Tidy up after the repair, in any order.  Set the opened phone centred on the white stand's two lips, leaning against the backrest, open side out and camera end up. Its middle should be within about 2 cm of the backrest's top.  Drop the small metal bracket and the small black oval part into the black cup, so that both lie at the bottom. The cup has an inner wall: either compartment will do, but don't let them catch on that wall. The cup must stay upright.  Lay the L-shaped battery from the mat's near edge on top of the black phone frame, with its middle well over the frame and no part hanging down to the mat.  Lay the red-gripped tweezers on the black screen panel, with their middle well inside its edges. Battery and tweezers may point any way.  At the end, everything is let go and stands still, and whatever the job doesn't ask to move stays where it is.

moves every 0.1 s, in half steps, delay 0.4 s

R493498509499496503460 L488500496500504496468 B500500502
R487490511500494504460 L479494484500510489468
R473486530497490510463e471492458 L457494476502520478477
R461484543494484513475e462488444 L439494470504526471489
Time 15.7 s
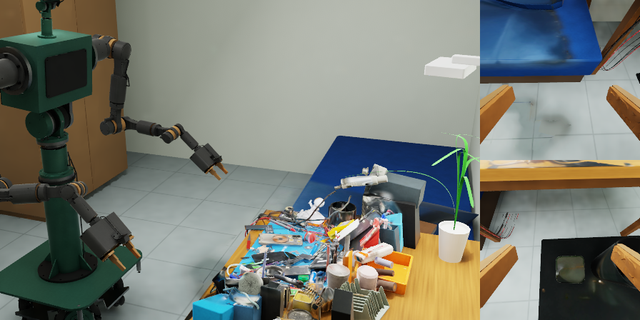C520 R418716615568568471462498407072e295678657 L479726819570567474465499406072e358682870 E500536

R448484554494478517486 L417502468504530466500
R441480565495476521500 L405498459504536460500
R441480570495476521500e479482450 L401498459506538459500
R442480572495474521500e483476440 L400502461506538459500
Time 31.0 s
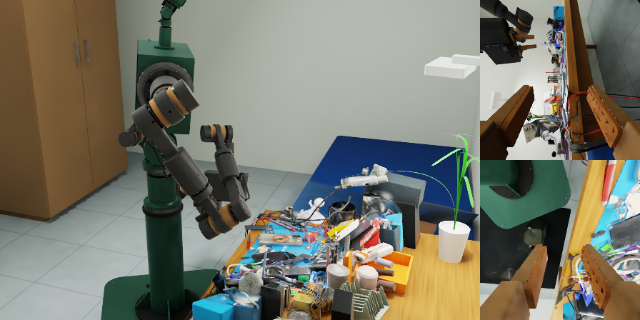C520 R487702661496599485598501482025e496669605 L473723726534500406499600500041e388677809 E500536

B518492510
B518492510
B518492510
B518492510
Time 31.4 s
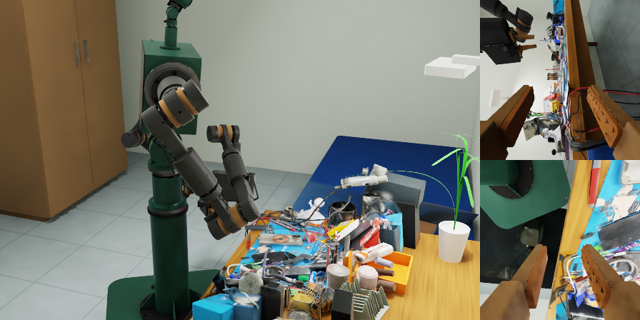C520 R493702660497599485599501483025e502669605 L477723726536500407499600500041e391677807 E500536

B514495507
B509497504
B505499502
hold
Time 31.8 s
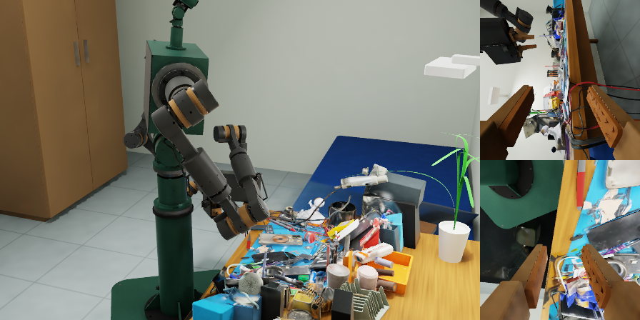C520 R498702660497599485599501485025e508669605 L482723725538500407499600500041e393677805 E500536

hold
hold
E350621
E350621
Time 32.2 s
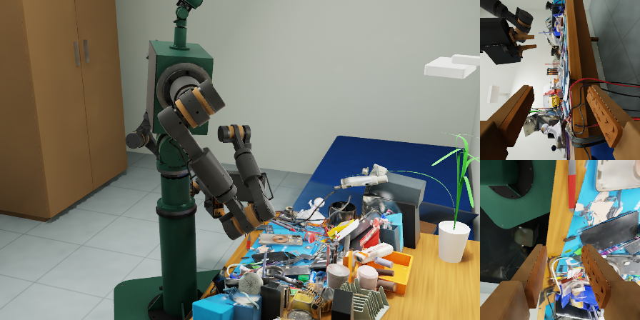C520 R501702661497599485599501486025e512669605 L484723726539500408499600500041e395677804 E497538

E395576
E465520
hold
hold
hold
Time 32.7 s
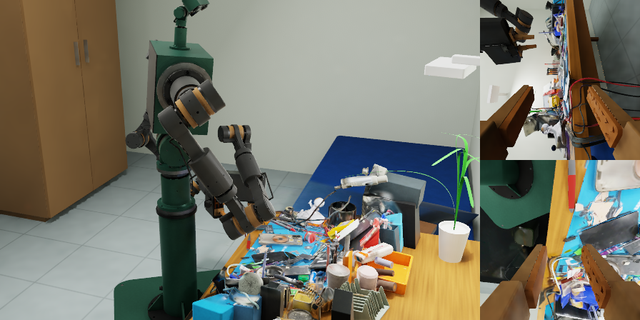C520 R501702661497599485599501486025e512669605 L484723726539500408499600500041e395677804 E476556

R503510510
R507520517498498501500
R513536529496494499500
R517548541496492499500e535478525
R518554545494492500500e540472530
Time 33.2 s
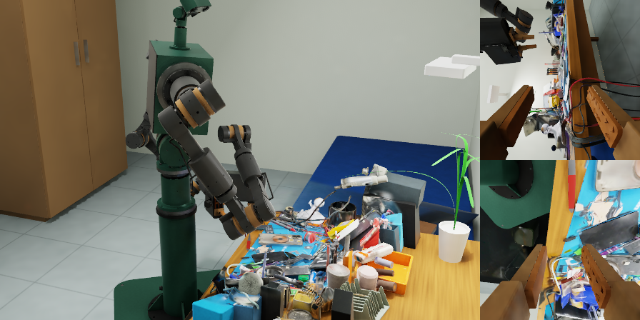C520 R501702661497599485599501486025e513669606 L484723726539500408499600500041e395677804 E470560

R520554544494492500500
R514538531496494499500
R510524520e525478522
R505512511e524480511
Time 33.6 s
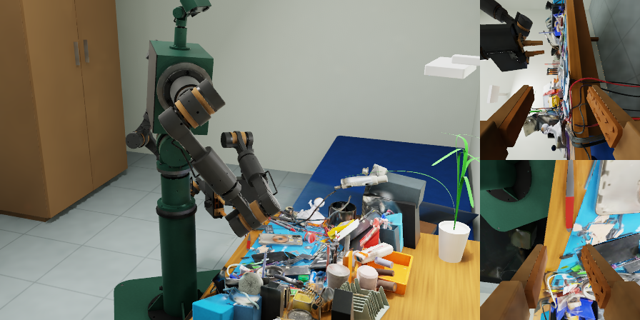C520 R504711668498598482599500490025e516667609 L484723726539500408499600500041e395677804 E470560

R506502500
hold
hold
R499510498
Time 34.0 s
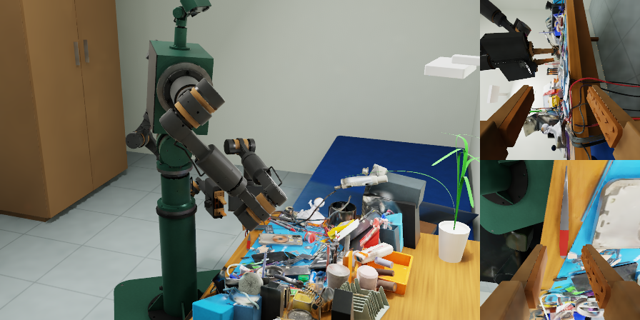C520 R506718675498598480600500494025e521663614 L484723726539500408499600500041e395677804 E470560

R499520496
R498532494e515490493
R498542492e519486492
R503532491
R502524493
